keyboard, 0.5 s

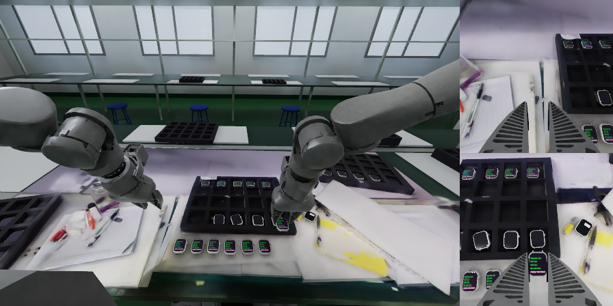R 169 477 401, 2 96 27, 100 -1 -4, 34. L -240 436 419, 1 90 43, 100 0 -1, 39. Base. Camera 553, 0 50 86, 100 -1 0

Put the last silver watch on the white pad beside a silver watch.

R> a5 f8 s39 i2 q1 j1 x5 L> x1
